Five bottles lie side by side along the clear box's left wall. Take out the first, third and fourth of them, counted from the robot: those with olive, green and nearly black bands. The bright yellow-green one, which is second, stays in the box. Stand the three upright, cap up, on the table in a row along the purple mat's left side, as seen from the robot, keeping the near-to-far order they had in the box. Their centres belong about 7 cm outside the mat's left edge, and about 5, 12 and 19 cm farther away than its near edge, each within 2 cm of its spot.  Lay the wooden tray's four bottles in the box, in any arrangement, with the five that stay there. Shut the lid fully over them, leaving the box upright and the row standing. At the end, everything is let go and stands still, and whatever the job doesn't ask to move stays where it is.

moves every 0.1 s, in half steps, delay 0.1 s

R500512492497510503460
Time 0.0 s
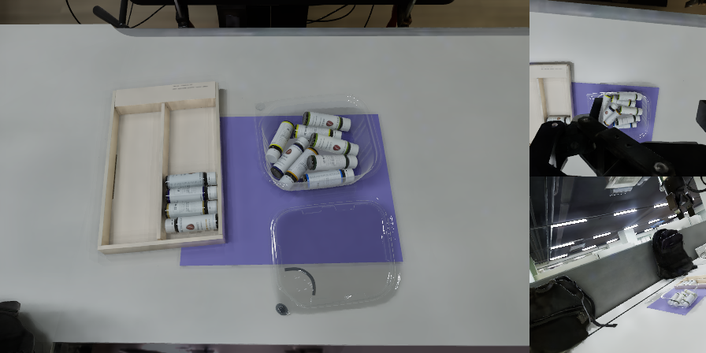C564 R520542370499600505600501506082e519458486

R500526483493518507460
R500544472487532513460
R500560463486542517460
R495568459483548520468
R492572456482550521476
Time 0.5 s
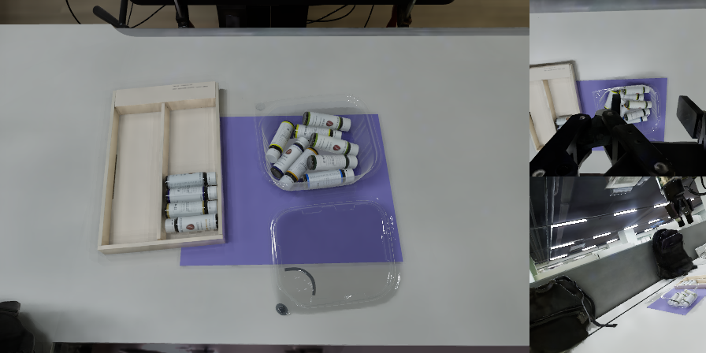C564 R521549366494600500599506490043e521457483

R490572453480552523485
R490570453480552523494
R491570452480554523500
R494570452480554523500
R494570452480552520500
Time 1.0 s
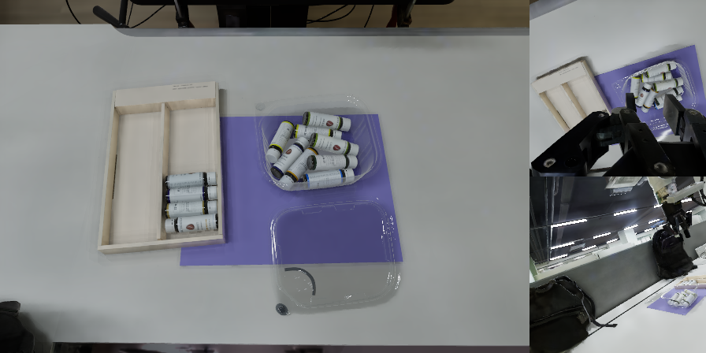C564 R521562358479598493589516458028e526455475

R495570451480552520500
R494570449480552520500
R495572448480552520500
R499570443480552517500
R503568439479552516500
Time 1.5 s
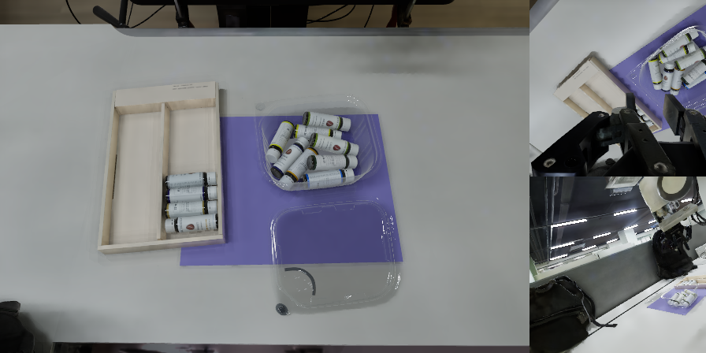C564 R519575352463593491569521431028e529454460

R505568438479552516500
R506570436479552516500
R506572436480554514500
R503572439482554516500
R502572438482556516500
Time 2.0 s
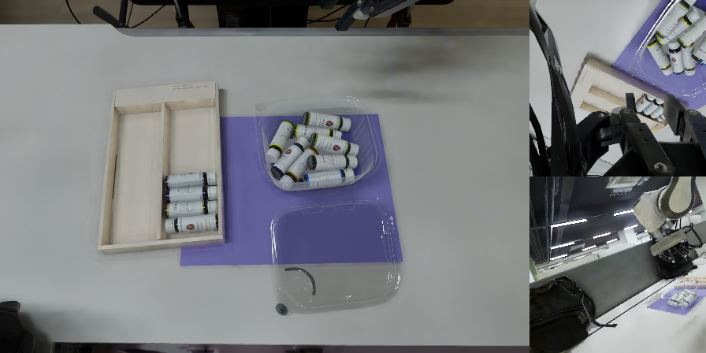C564 R519587344451587492543516411028e524456438

R503574439483554517500
R506574439483554517500
R508574441483554520500
R505576441482554521500
R502576441482554521500
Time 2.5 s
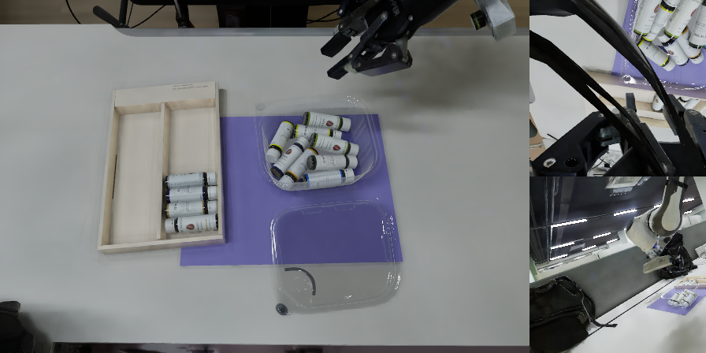C564 R520599336441581500511509401028e518465416

R501556453487538516500
R500554460490530513500
R497546466492522511500
R495540470492520511500
R495532476494516511500
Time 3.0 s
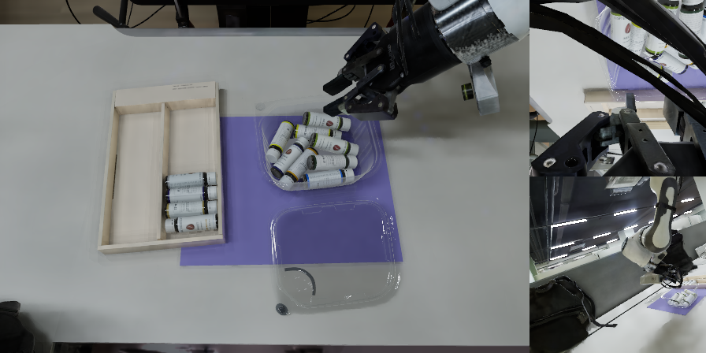C564 R520610331438578507492503400028e517475401

R497528480496512510500
R497522483496508510500e524526476
R497520486497504509500e525520483
R497516489496504507500
R501516490497504506500
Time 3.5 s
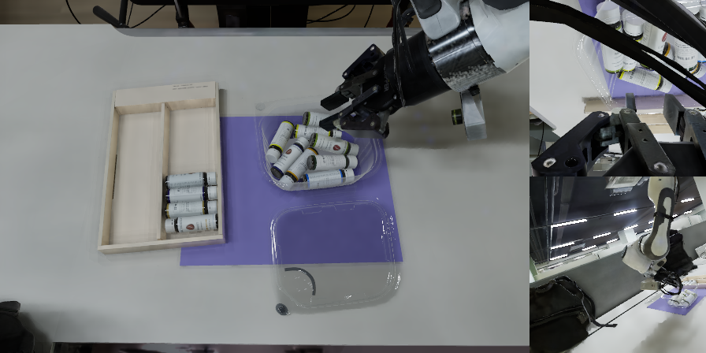C564 R520616330435576509488502401028e519480397

R501516490496504504500
R500514489
R500510489
R498506487
R498502487
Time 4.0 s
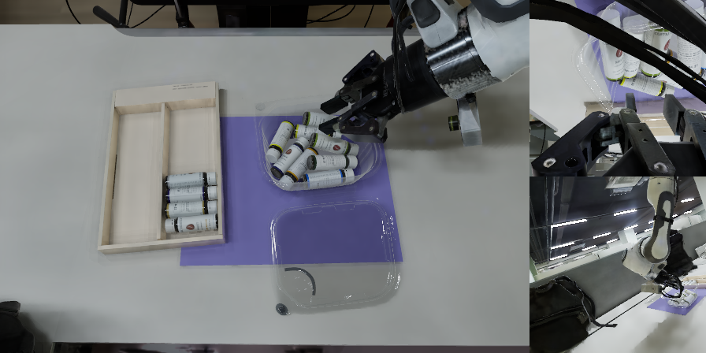C564 R520618330435575510487502401028e520482396

R498500487
R500500489
R501500493
hold
hold
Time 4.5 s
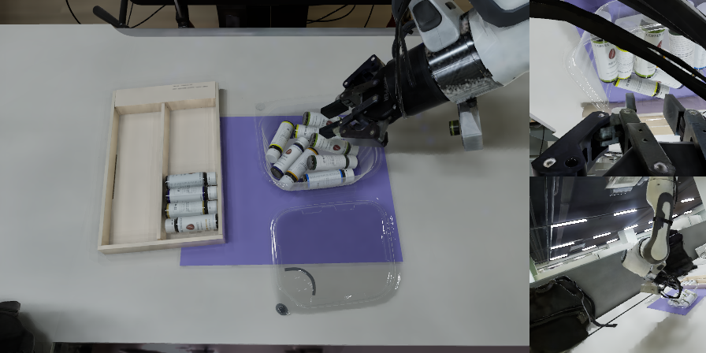C564 R520618328434575509486500401028e521483395

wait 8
R499508501
R500518500
R500532497
R501538496
R503534494
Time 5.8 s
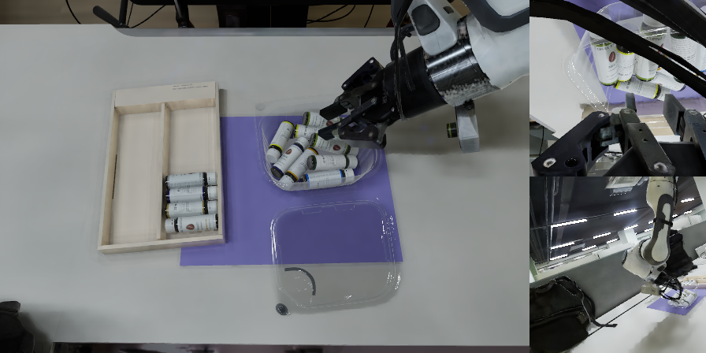C564 R519620329434574509486500401028e521484394

R503532494e520518488
R506528494e524512493
R508522494
R513524498498502493500
R513526498498502493500
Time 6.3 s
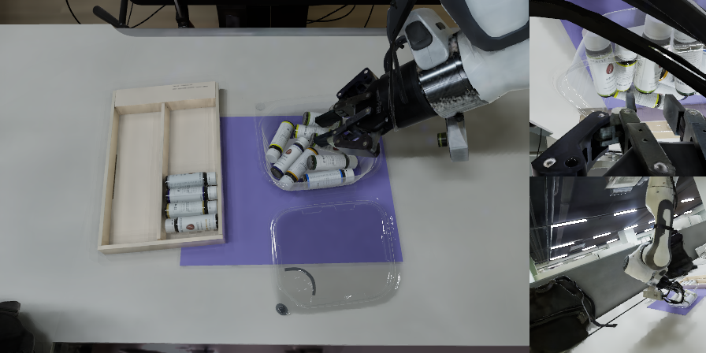C564 R519624328432572509487500401028e523487392

R510524498500504492500
R508526500500504492500
R511528500500502492500e521506498
R511524500500502492500e520504500
R513518501498502493500
